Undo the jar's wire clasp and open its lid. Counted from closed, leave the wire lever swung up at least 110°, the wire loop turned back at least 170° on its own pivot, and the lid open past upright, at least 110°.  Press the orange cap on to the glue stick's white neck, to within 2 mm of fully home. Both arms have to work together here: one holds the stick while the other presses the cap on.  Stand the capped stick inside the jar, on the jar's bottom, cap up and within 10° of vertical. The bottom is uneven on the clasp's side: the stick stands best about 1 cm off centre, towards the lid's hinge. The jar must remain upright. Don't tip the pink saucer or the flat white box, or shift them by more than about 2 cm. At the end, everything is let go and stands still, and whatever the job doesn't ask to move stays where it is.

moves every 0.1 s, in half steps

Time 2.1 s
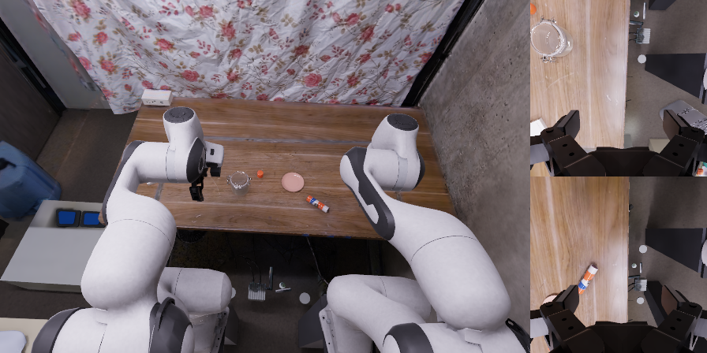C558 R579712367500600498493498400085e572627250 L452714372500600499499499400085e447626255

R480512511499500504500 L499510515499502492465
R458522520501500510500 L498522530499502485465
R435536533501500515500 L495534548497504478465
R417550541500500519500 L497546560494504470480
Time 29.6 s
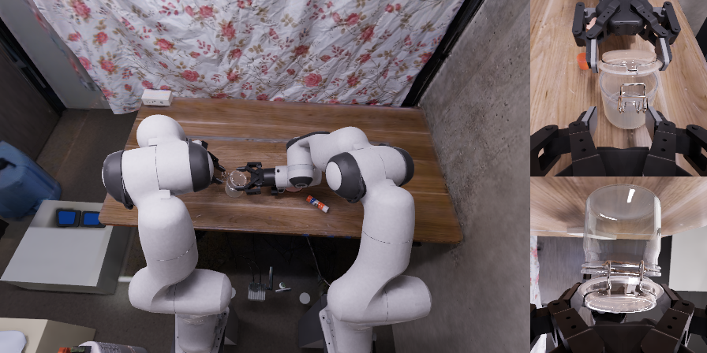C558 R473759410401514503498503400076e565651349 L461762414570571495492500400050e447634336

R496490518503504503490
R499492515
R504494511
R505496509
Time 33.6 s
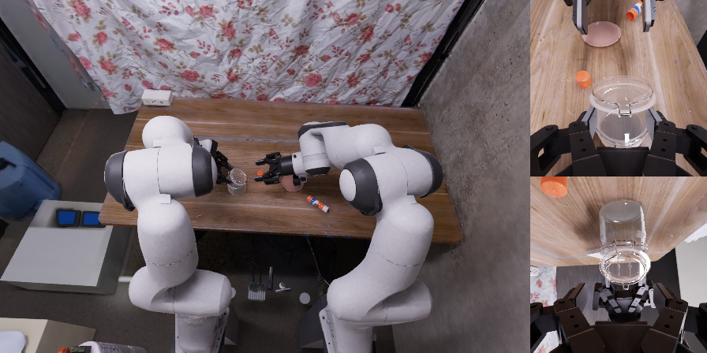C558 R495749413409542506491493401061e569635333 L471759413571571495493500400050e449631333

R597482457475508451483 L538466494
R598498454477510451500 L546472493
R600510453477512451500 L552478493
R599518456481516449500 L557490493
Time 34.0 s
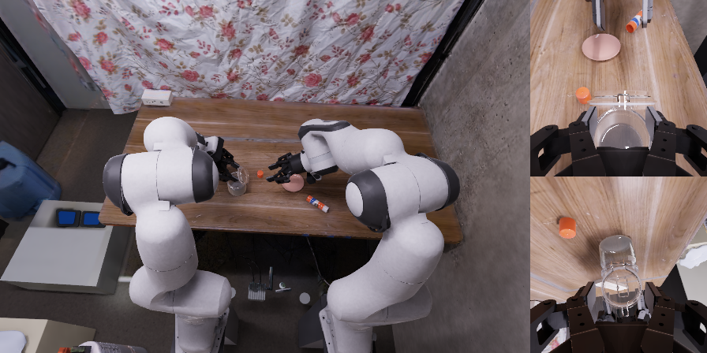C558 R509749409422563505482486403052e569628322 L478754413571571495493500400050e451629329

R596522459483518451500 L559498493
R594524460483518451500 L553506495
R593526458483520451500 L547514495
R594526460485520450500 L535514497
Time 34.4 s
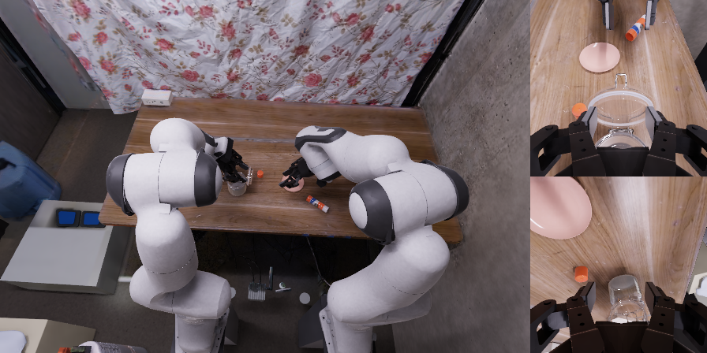C558 R523754405441580506469484406052e568625315 L486755411570571495492500400050e453628328

R595526462488520451500 L525514500
R593526462488520451500 L511502502505508503506
R593526464488520451500 L501490504509514508506
R593526464488522451500 L494478508516524511505
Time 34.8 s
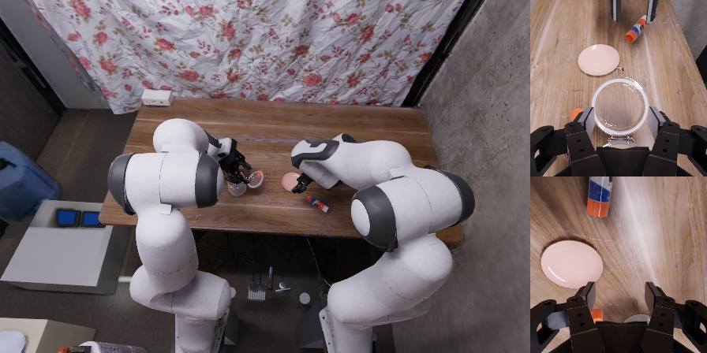C558 R536759401463593505456488411052e569624312 L488755411570572495491501400056e453628327

R593526464488522453500 L490468508523534518500
R590526465488522453500 L492470513523542518500
R588526468488522453500 L498474520521546518500
R577530472490520459500 L503488527518550517500
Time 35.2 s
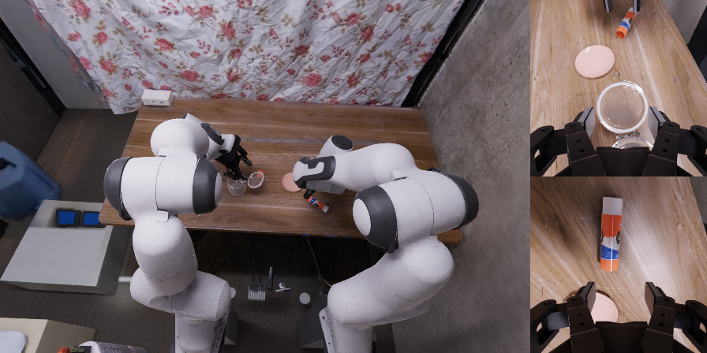C558 R550764397487599501445494417052e569623311 L488749412563578492475510404056e453626324

R568534477494516464500 L506498532517552518500
R547544482496510476500 L508508531512548517500
R528552490497506486500 L506514530509542514500
R516556497500504494500 L503522528506538511500
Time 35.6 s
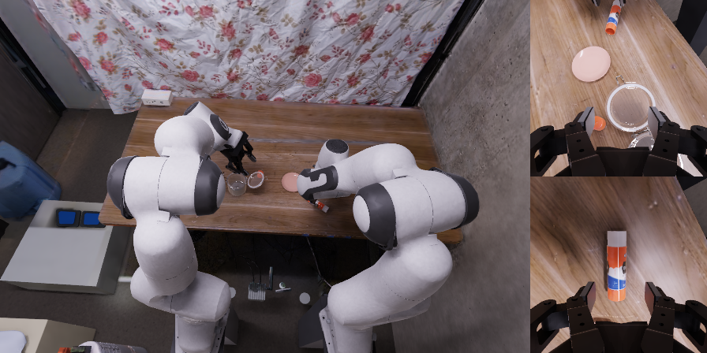C558 R556768394498600499440498420052e570624313 L491746415555583488457516411056e455627324

R511554502 L498526526503532509500
R509544503 L495528523501526508500
R509530503 L496526525501528508500
R508518504 L498524524501530510500
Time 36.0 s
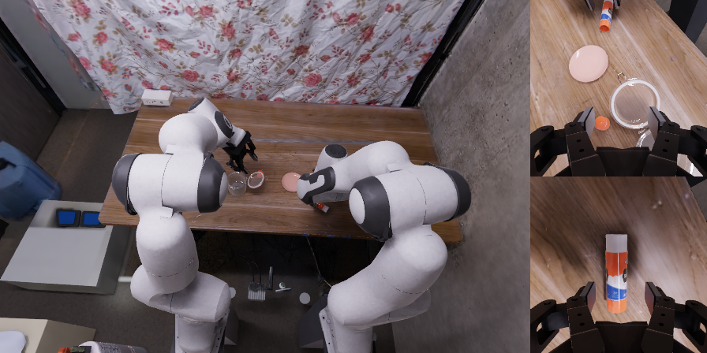C558 R557773393498600499440498420052e569625317 L491747417551584485449517416056e456628326

R506510506 L501522527503534509500
R506508506 L501520527503532509500
R506508506 L501522527503532509500
R506508504 L499522528502532512500
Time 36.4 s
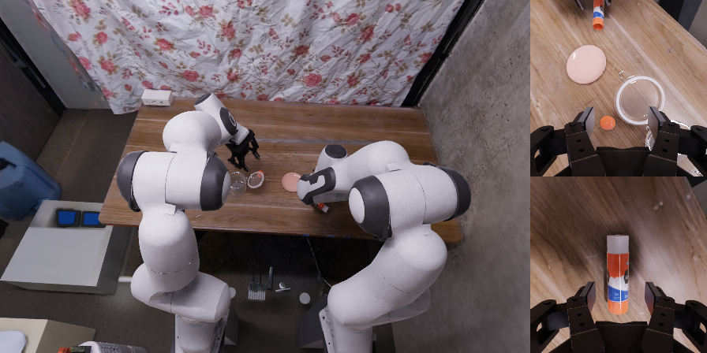C558 R557774393499600500439499420052e569626317 L493747419547587483440517422056e457629328

R504508505 L496522525501528510500
R501506504 L494522521498520507500
R499504504 L492522515497516505500
R499502504 L489524512497514505500
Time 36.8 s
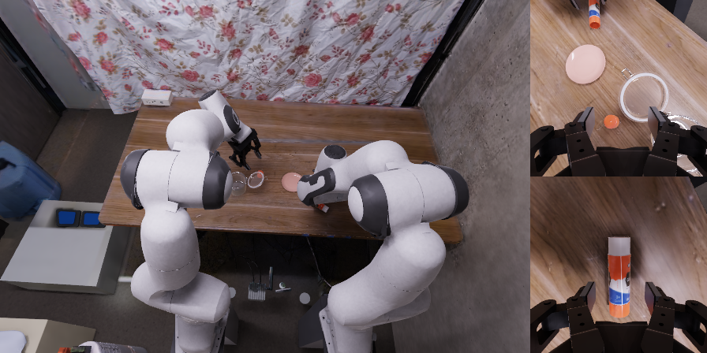C558 R557775394500600499439499421052e569626318 L494747420544588482435517426056e458630330

L489522510497514505500
L489522510497512505500
L491518511497510503500
L493514511496506501500
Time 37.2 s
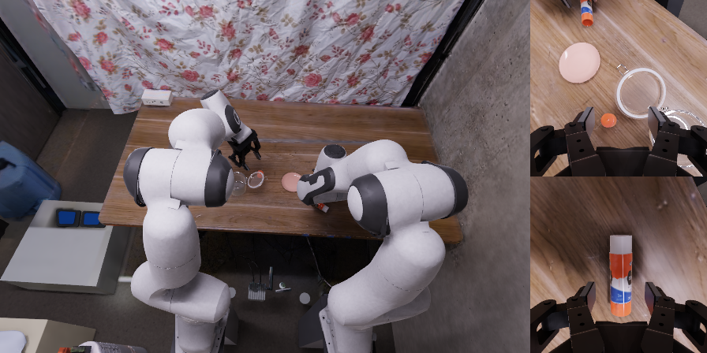C558 R557775394500600500439500421052e569626319 L493750421542588479432515429056e458631332

L494506508
L497500505
L498496501
L501494496
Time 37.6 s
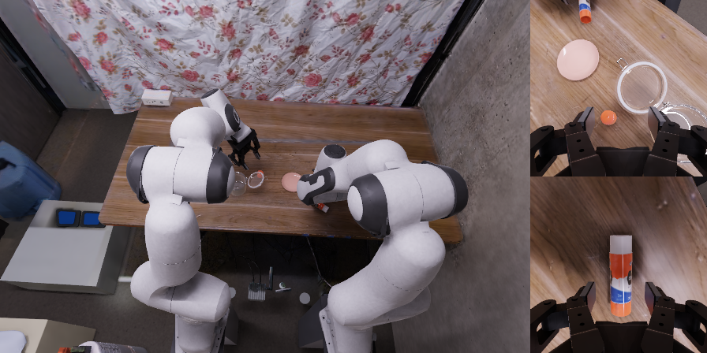C558 R557775394500600500439500421052e569626319 L492751422541588478431515429056e459632334

L501494496
L502494493
L500494494
L500494494
L500494494
L500494494
L500494494
L498496494
L498498494
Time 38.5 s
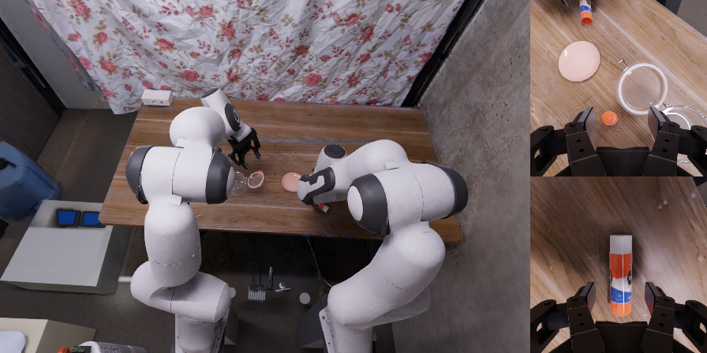C558 R557775394500600500439500421052e569626319 L492750422542588478431515429056e458632334

L498500494
hold
hold
hold
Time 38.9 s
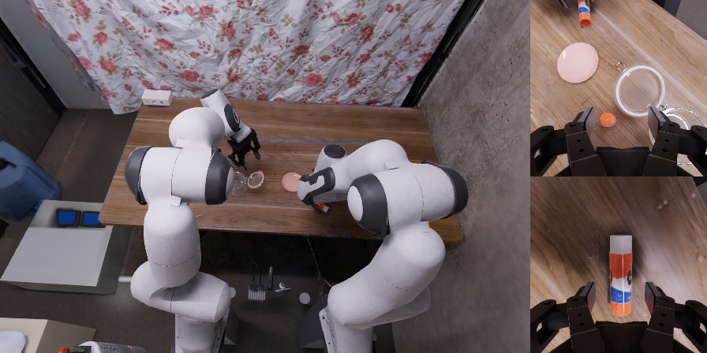C558 R557775394500600500439500421052e569626319 L492750421542588477431515429056e458632333

L499502504
L499502504
R499514498 L504502511503508503500
R497530499 L508502518506518506500
R497546499 L517500530510532509500
R496560501 L525500544512542511500
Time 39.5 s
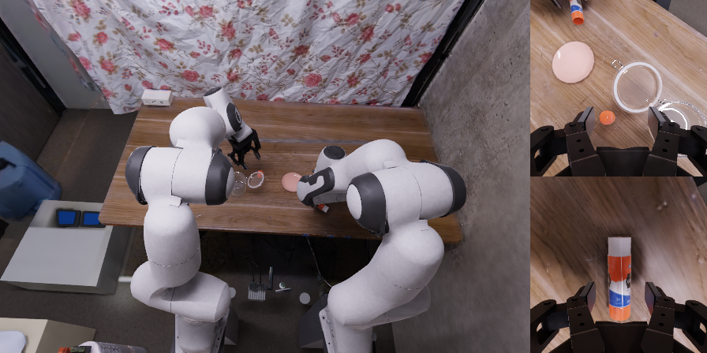C558 R558777394500600499439499421052e569627320 L492749422537590477425514436056e459632333

R495548504 L532502552513548513500
R496534506 L534510556511552513500
R495516510 L532518557509554514500
R494506513 L529522556509554514500
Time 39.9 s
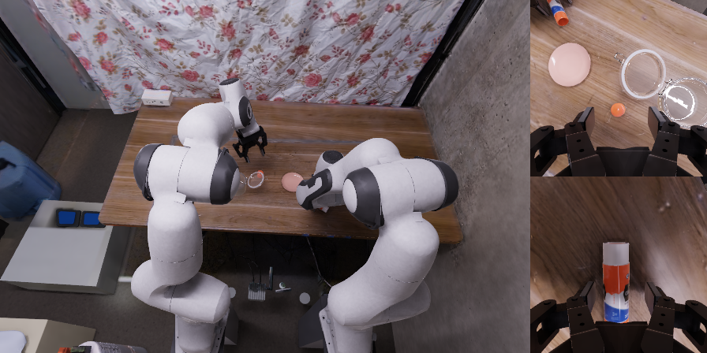C558 R558782392500600498439499421052e568629324 L496747427524594476410512457056e462634336

R494502515 L526526552509554514500
R494502515 L525524549509554514500
R494504513502500499460 L523534543505556515500
R495504510502500499460 L522542541501556515500
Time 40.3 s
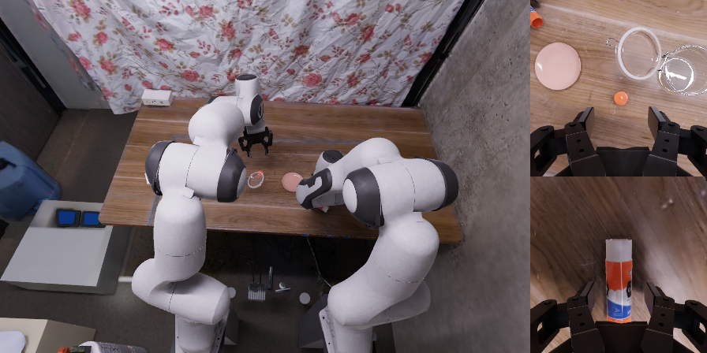C558 R558781394500600499439499420043e568629324 L498749432510597477402506483056e465638340

R496506506500500500460 L518566528500548513500
R497506503500500500464 L514586516498540511500
R500502500500500500475 L510604505498526507500
R500502500500500500475 L509608501499516503500
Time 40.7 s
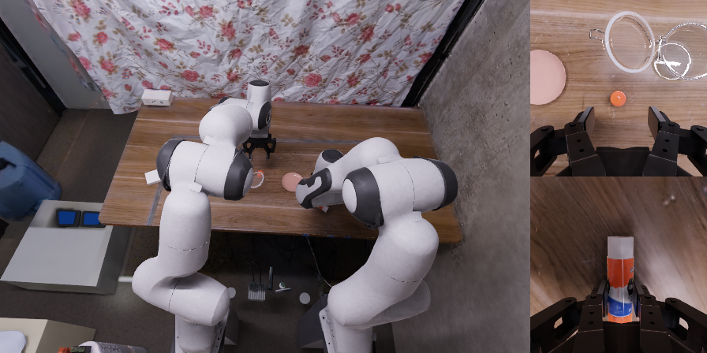C558 R557781394500600499440500420025e568629324 L499758432501597476400501500056e468643344

R500502500500500500475 L507590502500508500500
R500496500 L504578499500506500500
R500492500 L504564499
R500488500 L506556498
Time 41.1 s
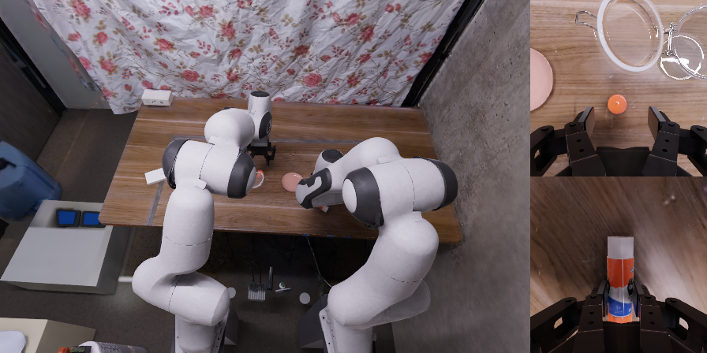C558 R557781394500600500440500420025e568629324 L499769430500597475400500501056e470646347

R499486498 L508550497
R499486498 L508542499
R501480496 L508532504
R501474496 L506524506
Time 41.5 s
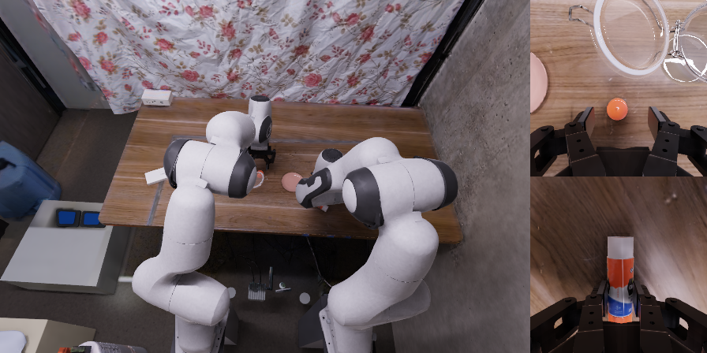C558 R557781395500600500440500420025e568629324 L499772429500597475400500501056e470647348

R500468494 L507520508
R500464494 L507520508
R501460491 L507520508
R501460489 L506518506
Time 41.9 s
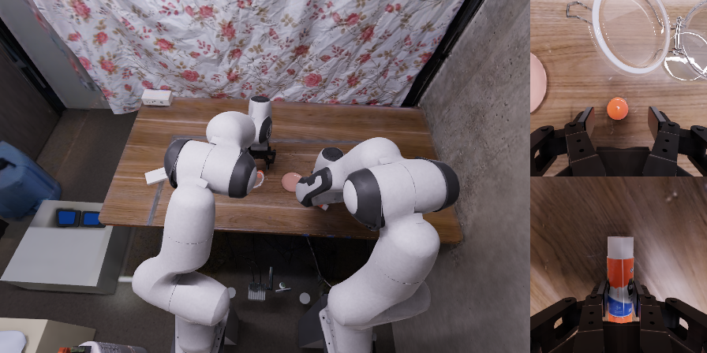C558 R557779396500600500440500420025e568629323 L499773430500597476400500503056e470647348

R502466487 L506514506
R502472487 L506508506
R501478485 L504502507
R501480485 L504496505
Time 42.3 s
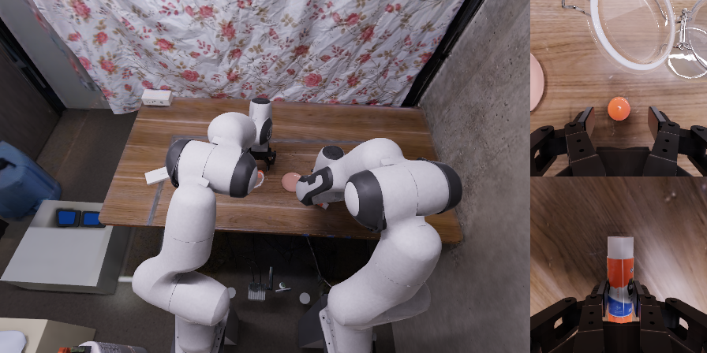C558 R557777396500600501440500420025e568628321 L499775430500597476400500503056e471649349

R501482485 L503496503
R503482484 L502496499
R502482487
R502484489 L499498496
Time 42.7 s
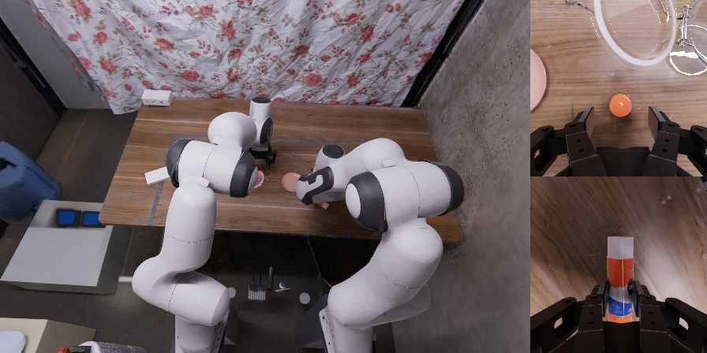C558 R557776395500600499440499420025e568627320 L500775431500597476400501504056e471649349

R501490491 L499500496
R501498491 L499500496
R503502495 L499500496
R501506497
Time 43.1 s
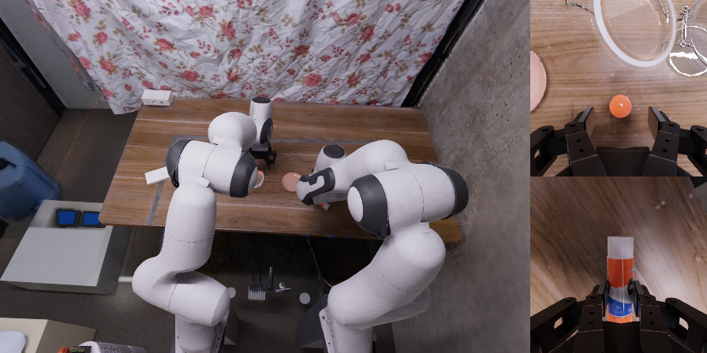C558 R557775394500600499440499420025e569626318 L500775431500597476400500504056e471649349

R501504502
R499504504
R500504506
R500504506
R500504506
R500502506
R500504506
R500504506
R499504504
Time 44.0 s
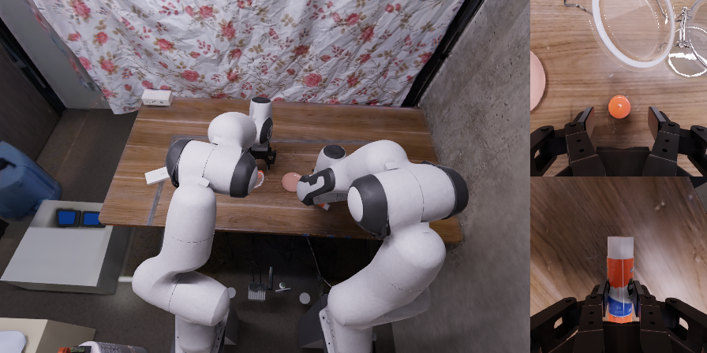C558 R557775394500600499440500420025e569626318 L499775431500597476400500503056e471649349

R499504504
R499504503
R499504503
R499504503
R499498503501490502490 L501514496
R499492503501480504490 L499530492
R497482505504464507490 L501544489
R495474504506454511490 L502554487
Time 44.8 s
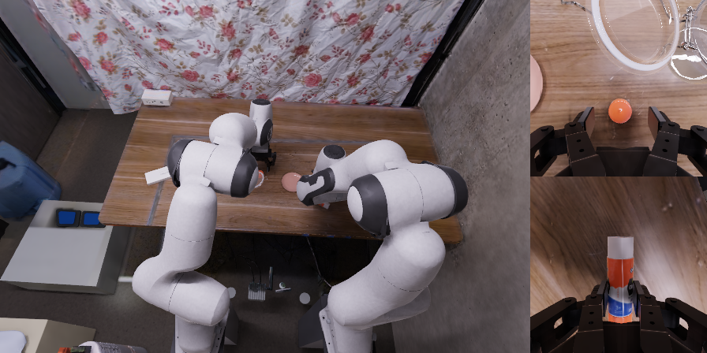C558 R557775394499600500448500415025e569626318 L500778429499597474400500503056e471650350

R495468504506448513490 L502542493
R494460502509446514490 L503524497
R494454500511444513490 L502508499
R493452498511444513490
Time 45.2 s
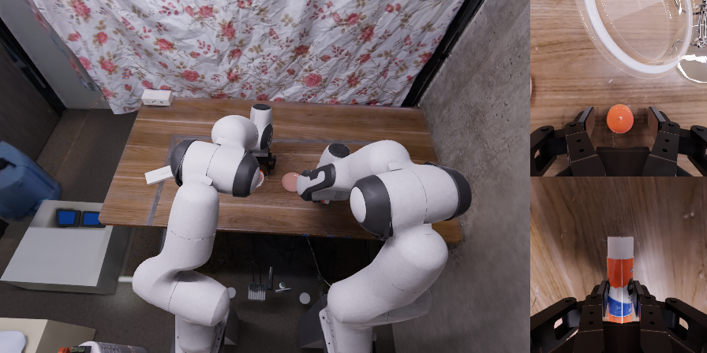C558 R556772396494600503473501404025e570626317 L499782428499597474400500503056e472652351

R492452496513444513490 L503498503
R491452492513444513490 L503498503
R492454490514444510490 L503498503504500499460
R491456486514444510490 L502498499504500499460
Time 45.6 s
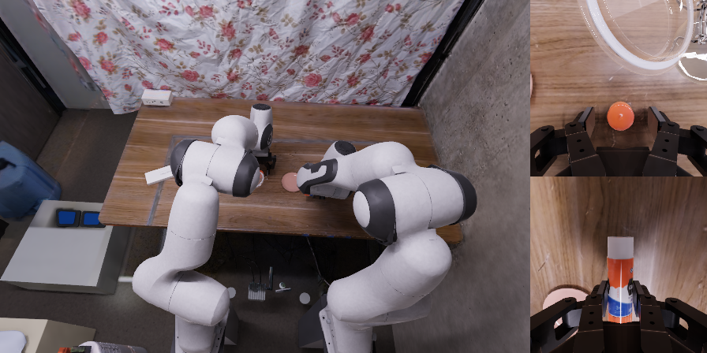C558 R554768398488599507501507400025e570624314 L500782429499597475400500503048e472652351

R491458486514444510490 L501498497502500499460
R490458484514444510490 L501498496500500500460
R490458484516444509490 L500496494500500500473
R489458485516444509490 L500498494500500500475
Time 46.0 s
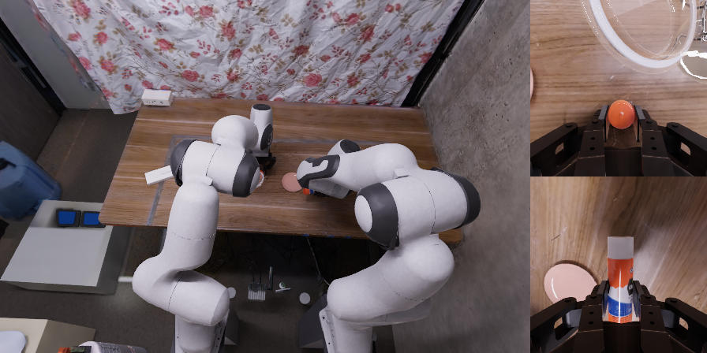C558 R552764400482598510528515405025e571623312 L500782429499597476400500503025e472651351

R487458487518444509490 L499468503500500500475
R485458488518444509490 L499440509500500500475
R485462488517450507490 L498412518
R485464488515456508490 L496394520
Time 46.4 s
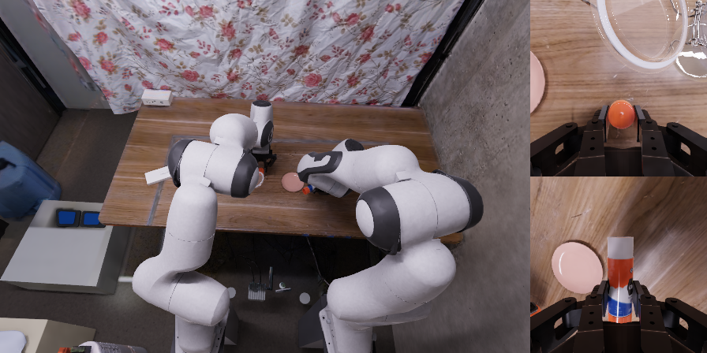C558 R551761400477596513551523417025e570623310 L501775430500597477400501503025e471649349

R486466490513460508490 L494388525
R489470487511470507490 L492416522
R487468492513468506490 L492422522496496501490
R484466495515462508490 L492424520494492500490
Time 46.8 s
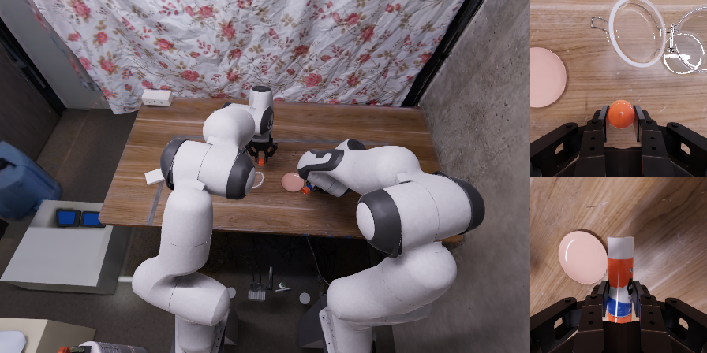C558 R549759401474595515565529430025e570622308 L501760433502597476400503503025e469644345

R484468495513466508490 L494436519494490500490
R480466498515460508490 L497442516489478493490
R477464501520456508490 L503450509487466486490
R474460505524450509490 L506454504483458480490
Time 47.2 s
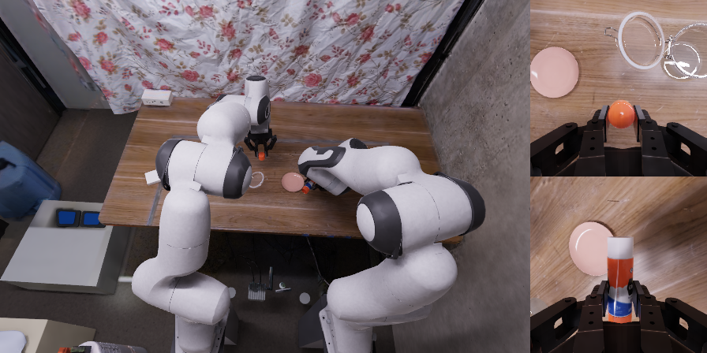C558 R548758402471594517576534444025e570622308 L501753434509596474401507492025e467643345

R472460505526448508490 L503456501481454481490
R470460506526446508490 L504454499480452479490
R468460506528446507490 L507452496480452479490
R467460509528446507490 L511452494477454480490
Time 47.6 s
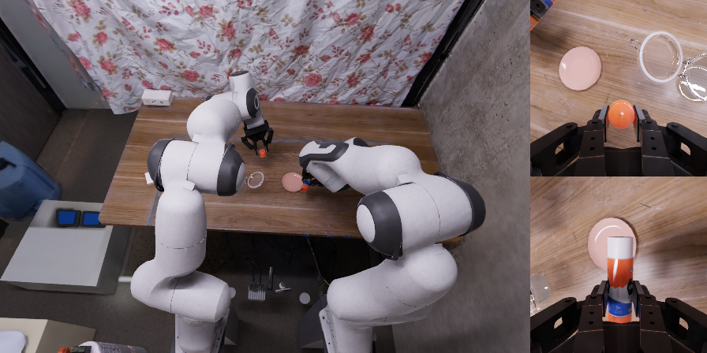C558 R545755404465592519587540469025e570622308 L502747434527592470407517468025e463642345

R465462510530446507490 L509452490473458482490
R463462510532448506490 L509456489467460484490
R461464511532448506490 L509458490465462482490
R460466512534448506490 L511460494463462483490
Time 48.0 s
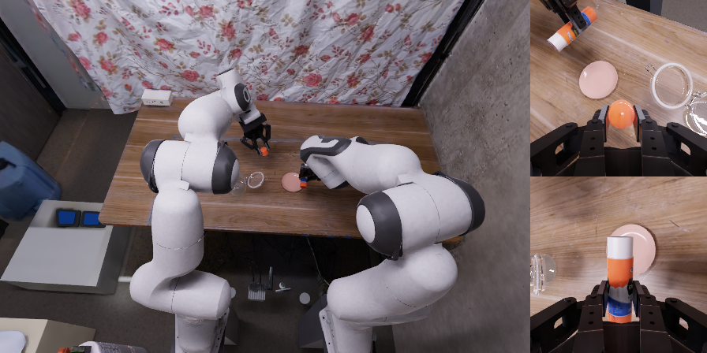C558 R542753406460589522591542498025e570622307 L504741431542583464417519447025e460641345

R460466513534448506490 L510460499463462483490
R459468516534448506490 L511462501463464483490
R458470519534450506490 L511464501461464484490
R456472519535450505490 L513466500461464484490
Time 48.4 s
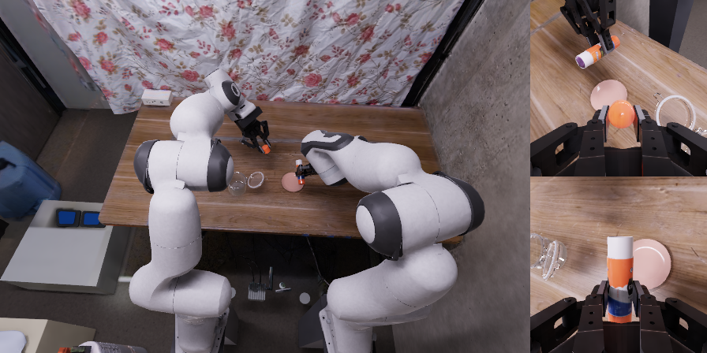C558 R538750409454585525588540527025e570622308 L505735429557572460431515429025e456641345

R455476522537450502490 L513468502460464482490
R453480522537452502490 L513468502460464482490
R451482525537452502490 L510470499460464482490
R452484527537452502490 L507474496465470484490
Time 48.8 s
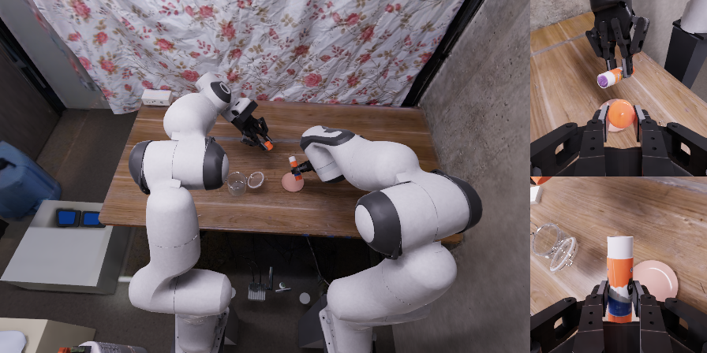C558 R534748411449582528579531553025e569622309 L507730429570559461447507415025e454641346

R453484529539452502490 L506478494470474487490
R451484531541454503490 L504484494478484491490
R453484529539456504490 L503488495485492494490
R461486522530466502490 L503488495491498497490
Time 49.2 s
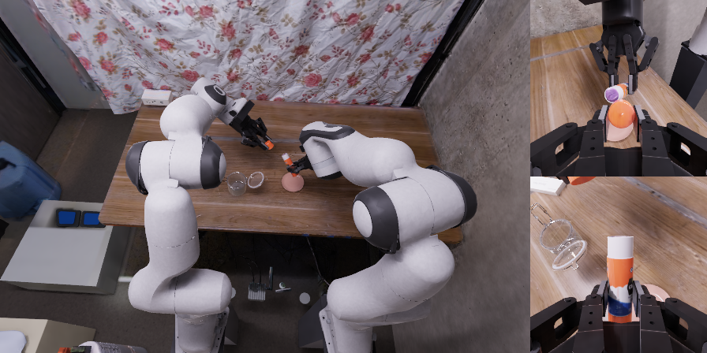C558 R530747415444577530565519573025e569623311 L507729429576553463455502411025e452641346

R463486521527472504490 L501488497493500498490
R465486520525474504490 L501490497493500498490
R464484518525476504490 L500490500493500498490
R466484518523478505490 L498490501
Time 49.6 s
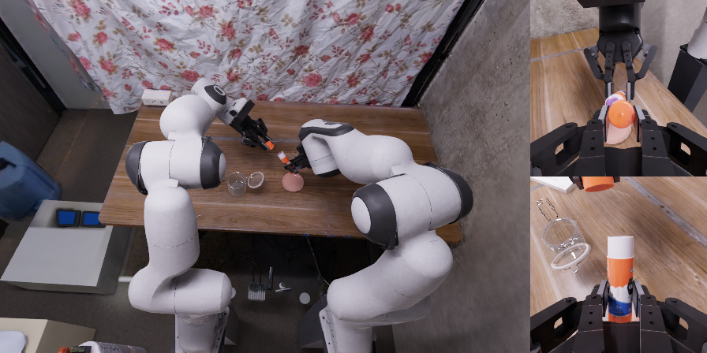C558 R527747417442575531557510582025e569624314 L508728428576552461455500411025e452641346

R468486517523478505490 L497494505
R468484517523478505490 L498496507
R470486517523480505490 L500500506
R473486513516486505490 L501502504
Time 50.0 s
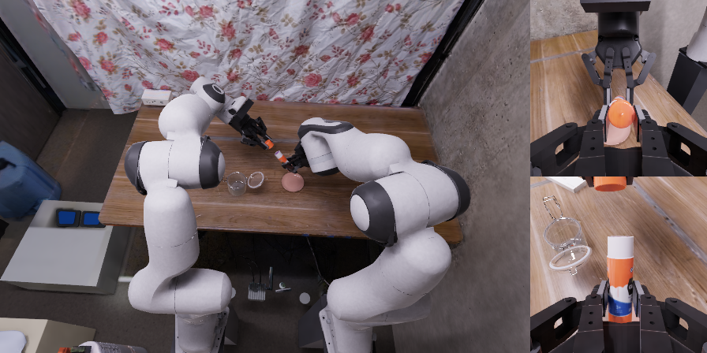C558 R525747419440574531549503587025e569625315 L507727428577551461455499411025e452641346

R478486510513490506490 L503506503
R485486507511494507490 L503506501
R492486507511496507490 L501506502
R496488508510498505490 L501506502
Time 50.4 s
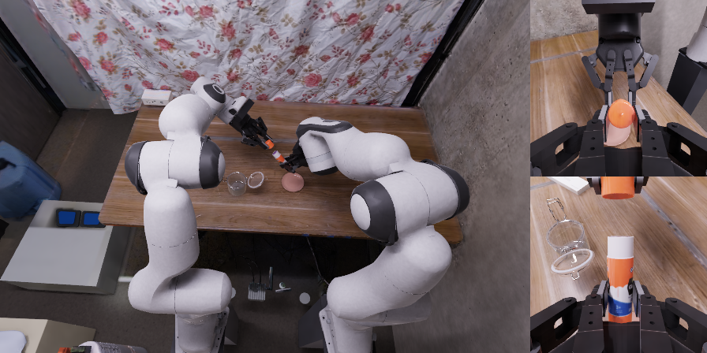C558 R523746419439573531547502588025e569625316 L508727428577551461455499411025e452641346

R496488506510498505490 L499504503
R494490506508498506490
R495492504506498504490
R497496503505498503490e493500498
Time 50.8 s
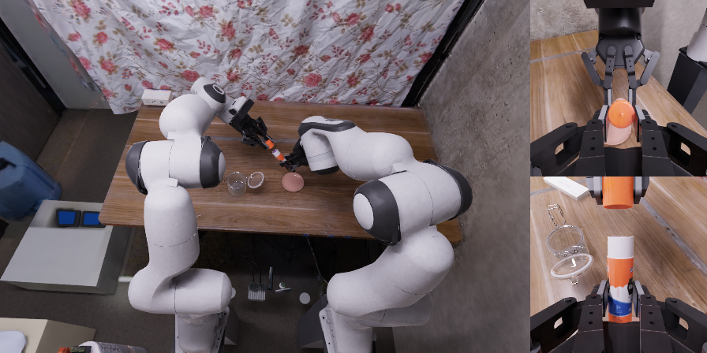C558 R523745420437571533548502588025e570625316 L508727429577551461455499411025e452642347

R498500501504496501490e491500499
R497502499504496499490
R495502497504494499490
R495500497506494498490
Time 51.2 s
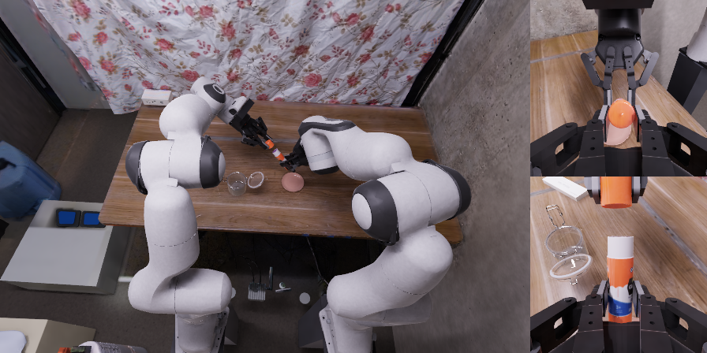C558 R522745420437571532548502588025e570625316 L508727429577551461455499411025e452642347

R497498499506496498490
R502498499506496498490
R502500499504496499490
hold
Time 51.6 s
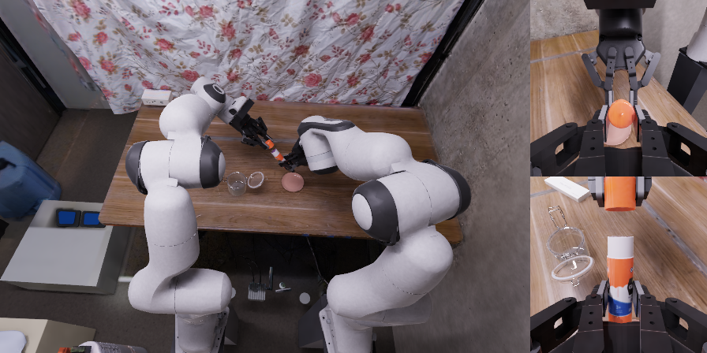C558 R522745420437571532547502588025e570625316 L508727429577551461455499411025e452642347

R506500500
R504502501
R502502499
R501504497e491500499
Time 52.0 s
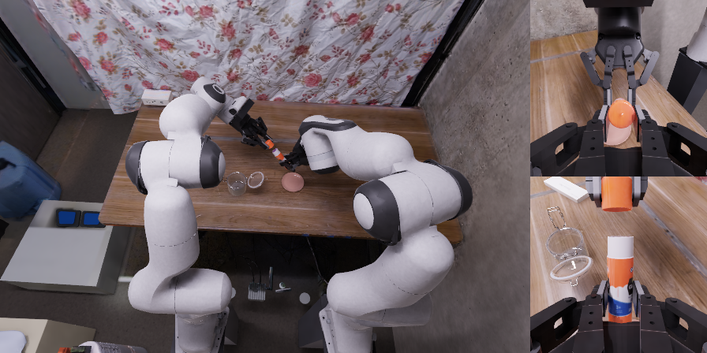C558 R522744421437570533547502588025e570625316 L508727429577551461455499411025e452642347

R501504497e491500497
R499504496
R494500496
R497498497
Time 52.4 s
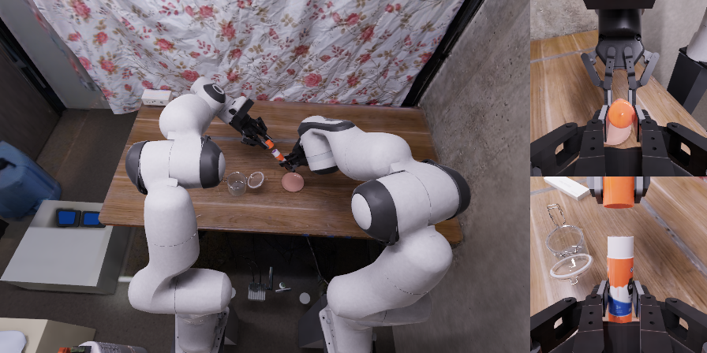C558 R522745420437571532547501588025e569625316 L508727429577551461455499411025e452642347

hold
hold
hold
hold
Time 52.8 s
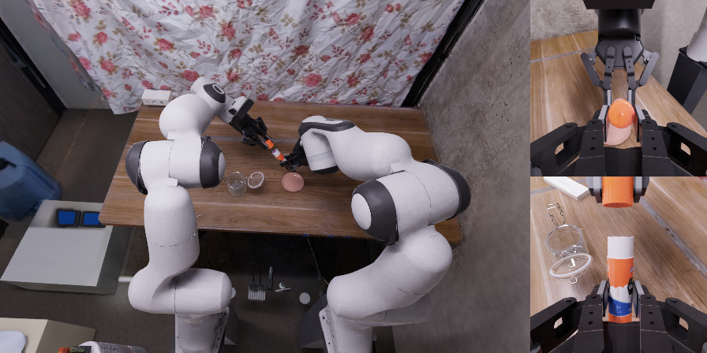C558 R522745420437571532547501588025e569625316 L508727429577551461455499411025e452642347

hold
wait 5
L504510499
L506518498
L506520498
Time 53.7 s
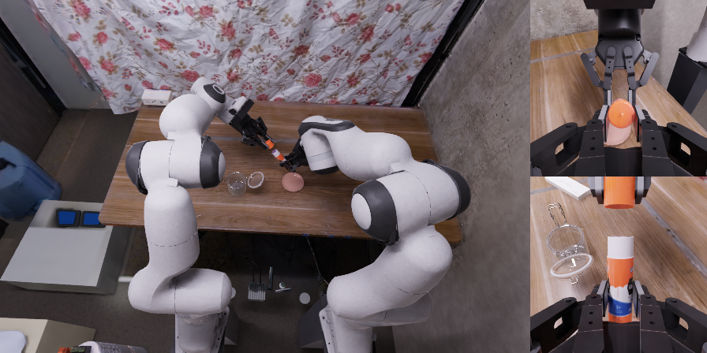C558 R522745420437571532546501589025e569625316 L508727429577551461455499411025e452642347

L508524497
L510526499
L513530500
L511528502
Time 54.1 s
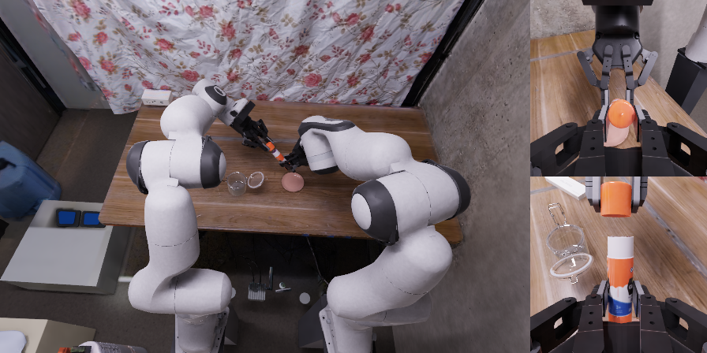C558 R522745420437571532546500589025e569625316 L509729427576551460455498411025e452642347

L513528502
L513528502
L512524504
L510520505
